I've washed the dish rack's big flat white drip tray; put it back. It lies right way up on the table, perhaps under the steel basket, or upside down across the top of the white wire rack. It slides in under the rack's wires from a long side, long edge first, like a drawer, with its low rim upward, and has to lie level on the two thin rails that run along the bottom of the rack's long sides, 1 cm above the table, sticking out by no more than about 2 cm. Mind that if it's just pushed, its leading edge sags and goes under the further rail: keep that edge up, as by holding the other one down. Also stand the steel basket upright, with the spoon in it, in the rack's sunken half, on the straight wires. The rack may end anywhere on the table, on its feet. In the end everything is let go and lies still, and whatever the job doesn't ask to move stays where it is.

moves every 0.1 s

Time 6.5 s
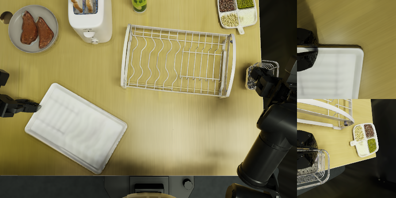C585 R606686297506578563599501489003e575649189 L387712259536593503583469454009e378604192

R501472505 L501494501
R501480505 L500497501
R499490503 L501498500
R500494502 L501498500
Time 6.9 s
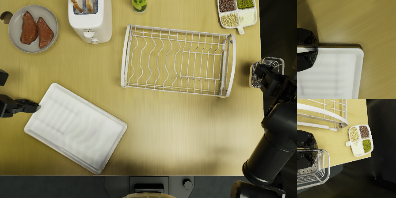C585 R606680298506577563599501489003e578648191 L387711259536593503583469454009e378604191

R500497502 L501498501
R500497502 L501498501
R500498502 L501498501
R500498502
R500498501
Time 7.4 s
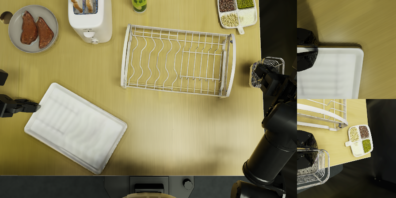C585 R606680298506577564599501489003e578648192 L387711259537593504583469454009e378603191

R500498501
hold
hold
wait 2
R497494499500496500498 L503500497500499500492
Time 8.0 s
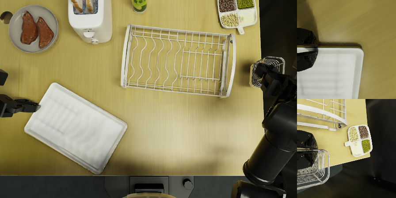C585 R605679298505577564600501490003e579648192 L388710259537593504583469454009e377603191

R494488498500492500498 L507500494500498500492
R490474496500485499498 L515501486499494500492
R483464494500478499498 L522501480499492500492
R481455494501474498498 L533500472500490500492
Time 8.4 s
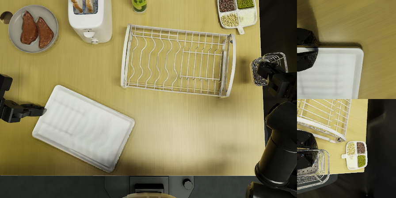C585 R599667297489576564599502516003e589644192 L396710255537593508587469463009e375599187

R481452493500472498498 L540500467500487501492
R471465494500471498498 L546501464499488501492
R463477498500471499498 L549502464498489501492
R450492498499470500498 L553502468498491500492
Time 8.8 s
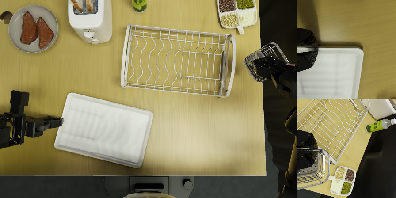C585 R585654295464576554583500555003e604635193 L415710244534593515593470480009e372590182

R449498500500471499498e501496510 L556502472499492500492
R446502500500471500498e499497514 L559502479499493499492
R447502501499471500498 L562502483499495499492
R450501502499471500498 L565501493500497499492
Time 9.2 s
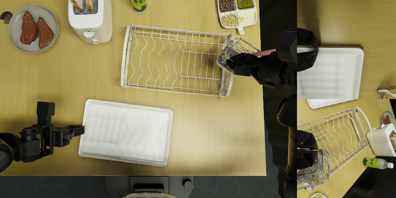C585 R563654294445577534552500585003e605633198 L438711237531594517595471490009e374597180

R451501503500472500498 L566499500500498498492
R463510502500477500498e504488520 L566498507
R473519501499481500498e505488515 L566498509
R491532500499487499498 L563498510
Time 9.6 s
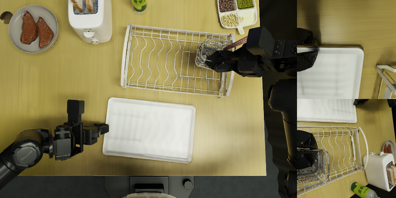C585 R549659294438577515522499597003e606629205 L462711240531594517595470491009e384618180

R499539499499491500498 L558498509
R503545497498494500498 L547499507
R502546496498494500498 L538499505
R501539496498495501498 L525503503
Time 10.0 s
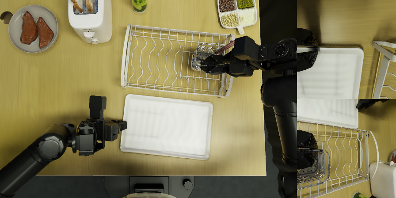C585 R549675294437577508512499599003e604631205 L479711243532593517595469491009e394630184

R502533497498497501498e500500500 L517505501
R501521498e502499500 L507506500
R502512499 L502505500
R500504501500500500524 L500503501
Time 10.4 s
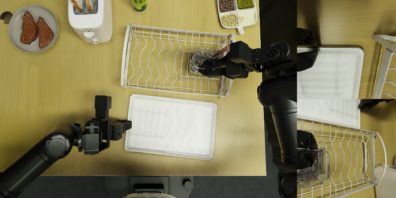C585 R550682293437577506510500600004e604631205 L482712243533593517594468491009e397633185

R500502500500500500524 L499502501
R499502499500500500520
R500502499500500500508
R500502499
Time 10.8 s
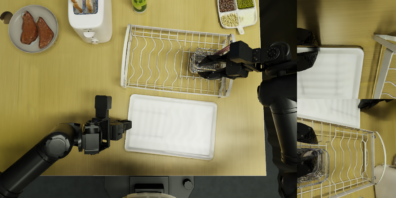C585 R550682294436577507510499600025e604631205 L482712243533593517594468491009e397633185

R500502499
R500502499
R500502499
hold
hold
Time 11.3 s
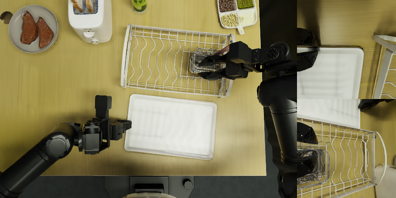C585 R550683293436577506510500600025e604631205 L482712243532593517595469491009e397633185

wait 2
R502493500 L500500500500500500514
R504487499 L500501500500500500505
R509470500 L501500500500500500514
R512457500 L501499499500500500509
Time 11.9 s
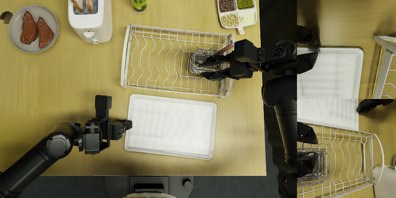C585 R552676292437577505510501600025e607629203 L482713243532593518595469491018e397633185

R506466488502500498500 L500492500500500500508
R497482473503500495500 L498487499
R486507451503500492500e518499459 L489477503501500500505
R481518442505501490500e516501450 L482470504
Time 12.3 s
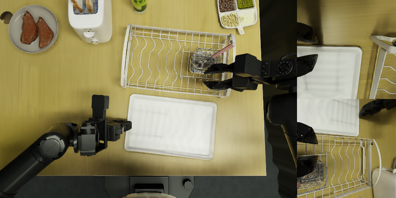C585 R551671280444582511512495599025e613628194 L479706243532593517595469491025e394629185

R477526434503500490500 L467473507501500500514
R475527434503500491500 L457479507500500500512
R475529436503500491500 L461487506500500502512
R473531434502499491500 L475492504501500501507
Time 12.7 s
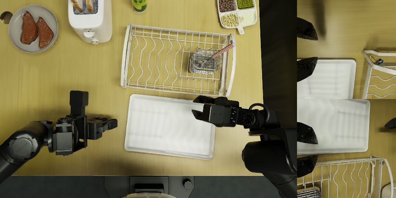C585 R543682257457588518513486598025e615628176 L466698245533593518594469491039e384619185

R473533436502499491500 L490496500
R471535436502499492500 L495499499
R471536436501499493500e486509474
R471536435500499493500e480513473
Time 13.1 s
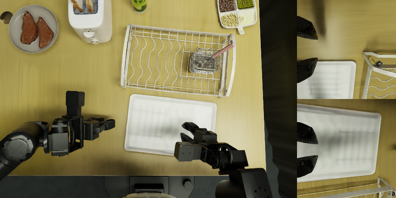C585 R535696235469592525511478597025e613629165 L464698245533593518594469490041e383616184

R474529439500500495500
R479523442499499497500
R488515454
R493509463
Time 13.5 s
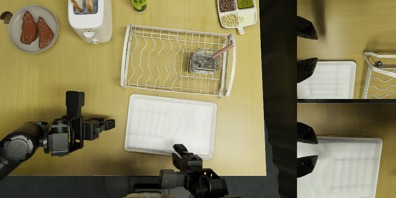C585 R529704215473593525510477597025e609631156 L464698245533593518594469490041e383616184

R497504477
R498502484e497496487
R500500493e497498491
R500500497
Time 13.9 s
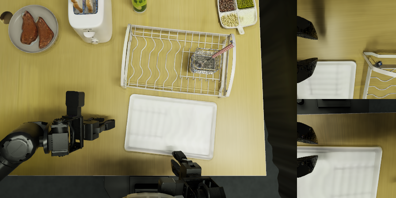C585 R528705210472593524510478597025e609629151 L464698245533593518594469490041e383616184

hold
hold
hold
R501505501
R501509501
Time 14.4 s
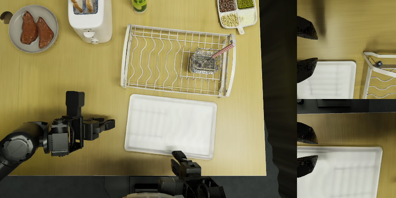C585 R528706210472593524510478597025e608629151 L464698245533593518594469490041e383616184

R502514501
R502517501500501499500
R502515501
R500510501
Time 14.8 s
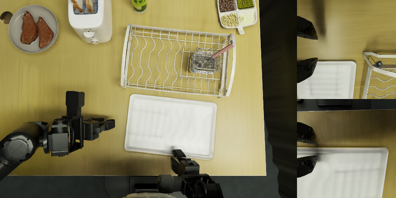C585 R528711210473593524510478597025e607630150 L464698245533593518594469490041e383616184

R501505501
R501503500
R500502499500500500488
R500502498500500500488
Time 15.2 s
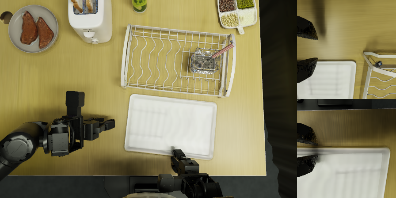C585 R528713210473593525510477597020e607630150 L464698245533593518594469490041e383616184

R500502499500500500486
R500502498500500500492
R500501500500500500486
R500501500500500500489
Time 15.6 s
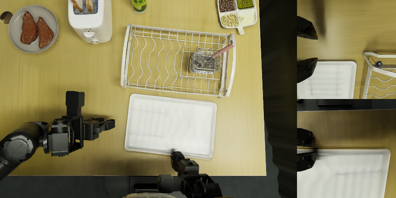C585 R528713210473593525510477597009e607630150 L464698245533593518594469490041e383616184

R500500500500500500492
R500500500500500500492
R500497500500500500492
R500494500
R499489501
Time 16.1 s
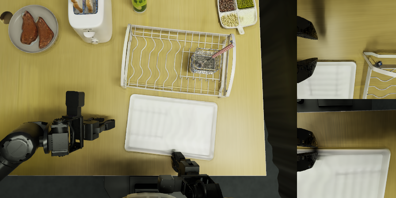C585 R529712209474593524510478597009e607629150 L464698245533593518594469490041e383616184

R499485502
R499486502
R499490502
R499494502
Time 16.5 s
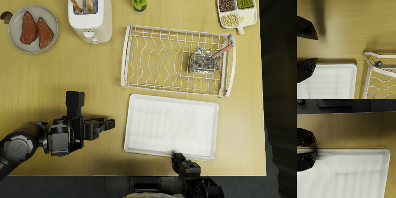C585 R529708209474593524510478597009e608629150 L464698245533593518594469490041e383616184

R499497502
R499498502
R499498502
R500498502
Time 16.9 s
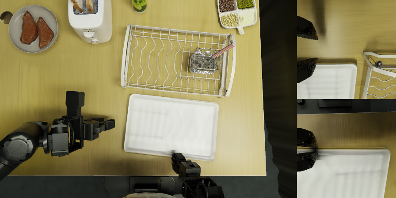C585 R528708209474593524510478597009e608629150 L464698245533593518594469490041e383616184

R500498502
R500499502
hold
hold
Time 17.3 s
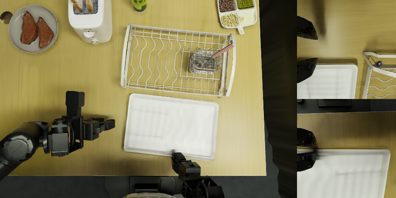C585 R528707210473593524510477597009e608629151 L464698245533593518594469490041e383616184

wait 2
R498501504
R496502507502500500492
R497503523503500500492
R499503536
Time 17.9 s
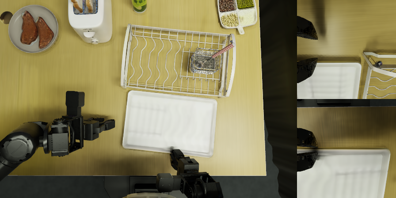C585 R527708215473593526510476597009e606632153 L464698245533593518594469490041e383616184

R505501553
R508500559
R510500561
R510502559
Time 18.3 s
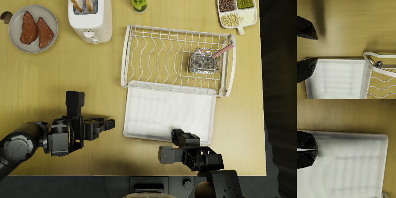C585 R529709237473593526510475596000e604637165 L464698245533593518594469490041e383616184

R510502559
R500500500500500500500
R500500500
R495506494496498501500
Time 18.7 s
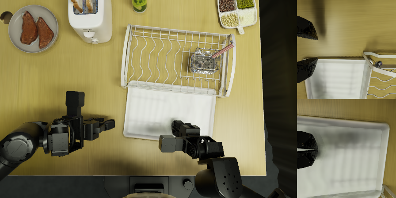C585 R529709244472592526509475596000e603638170 L464698245533593518594469490041e383616184

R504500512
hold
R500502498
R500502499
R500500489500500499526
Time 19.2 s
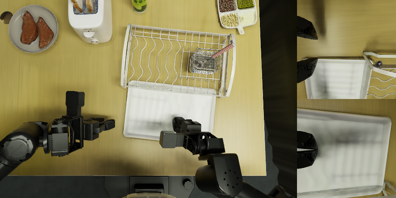C585 R530708245473592527510475596002e603639170 L464698245533593518594469490041e383616184

R499498481500500499526
R497496464500500499522
R497494456501501498508
R495496451
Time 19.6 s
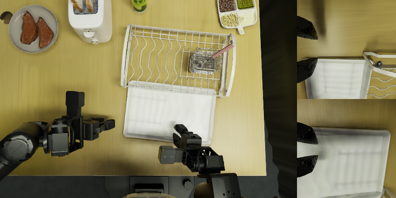C585 R530706233476592530510472595025e604637164 L464698245533593518594469490041e383616184

R495498454499500499500
R498509472
R497520486
R501518496
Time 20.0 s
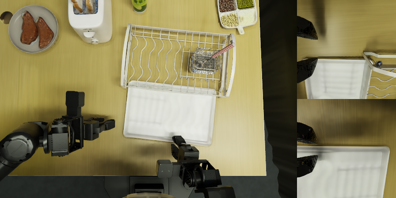C585 R529710224476593529510472596025e605635158 L464698245533593518594469490041e383616184

R502512498
R500507498
R501505498
R501504497500500500489
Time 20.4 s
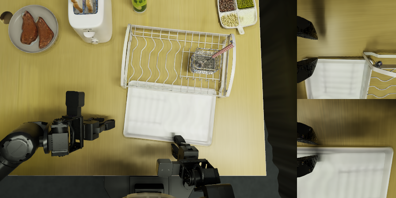C585 R529712224477593530510472595024e604635158 L464698245533593518594469490041e383616184

R500504497500500499489
R501504496499500499486
R499503497499500500492
R500502498499500500486
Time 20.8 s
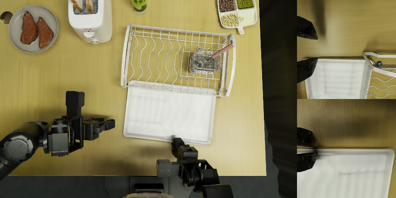C585 R529713224477593529510472596010e604635157 L464698245533593518594469490041e383616184

R500502499500500500490
R500501499500500500492
R501501499500500500492
R501501499499500500492
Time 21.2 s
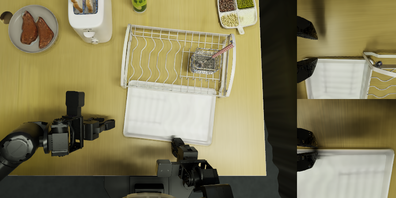C585 R529713224477593530510472595009e604635157 L464698245533593518594469490041e383616184

hold
Re498500496
Re498500496
hold
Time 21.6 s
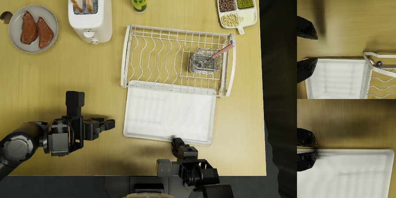C585 R529713224477593529510473596009e604635156 L464698245533593518594469490041e383616184

hold
hold
R502500503
R503499506
R505498519499500501492
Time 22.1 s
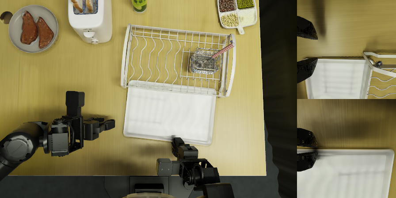C585 R529713224476593527510474596009e604636158 L464698245533593518594469490041e383616184

R507496531
R510496544
R507495549
R507494552
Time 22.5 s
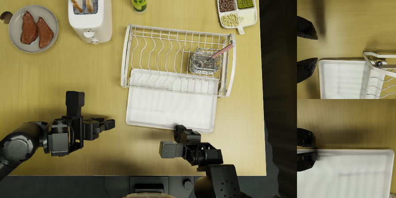C585 R532713239476594526510476597009e603638166 L464698245533593518594469490041e383616184

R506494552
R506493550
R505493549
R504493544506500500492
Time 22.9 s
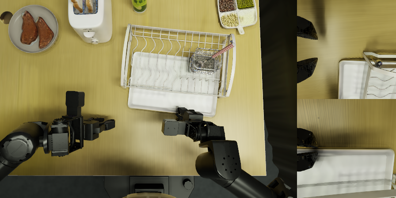C585 R534712256476593527510474596009e601640176 L464698245533593518594469490041e383616184

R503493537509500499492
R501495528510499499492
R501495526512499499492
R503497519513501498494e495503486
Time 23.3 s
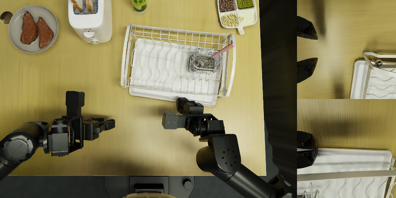C585 R535710268478588541509460591000e600641178 L464698245533593518594469490041e383616184

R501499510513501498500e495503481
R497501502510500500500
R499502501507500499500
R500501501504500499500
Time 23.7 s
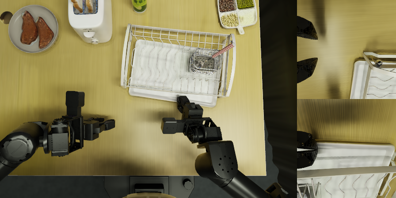C585 R535710270479582553510448585000e599641172 L464698245533593518594469490041e383616184

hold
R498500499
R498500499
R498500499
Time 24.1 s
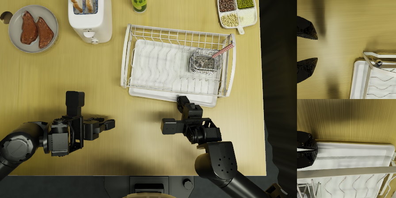C585 R535711270479582554509447584000e599641172 L464698245533593518594469490041e383616184

hold
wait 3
R500498500500500500514
R500496500500500500505
R500494500500500500505
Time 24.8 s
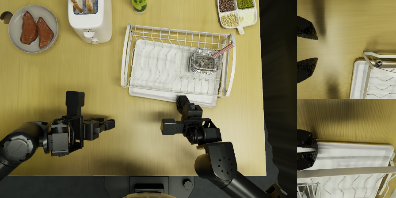C585 R534710270479582554509447584004e599641172 L464698245533593518594469490041e383616184

R500494500
R500491499500500500505
R500488496500500500505
R500489491505501499510
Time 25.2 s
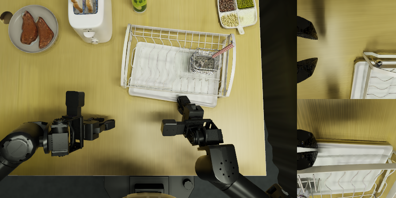C585 R535706269480581555510446583006e599641170 L464698245533593518594469490041e383616184

R499492486510502497509
R498498479512503496513
R497499479512503496509
R497501482508502498509
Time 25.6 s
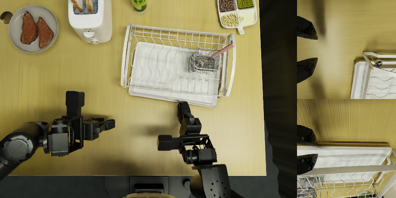C585 R535704263486571569510432572019e598640161 L464698245533593518594469490041e383616184

R498501488505501499505
R500500495503501499500
R500500498
hold
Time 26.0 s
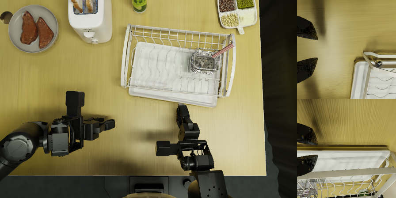C585 R535704261487569571510429570022e597640158 L464698245533593518594469490041e383616184

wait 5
R500502503
R499505505
R498509510502500500496
R498511514503500500500
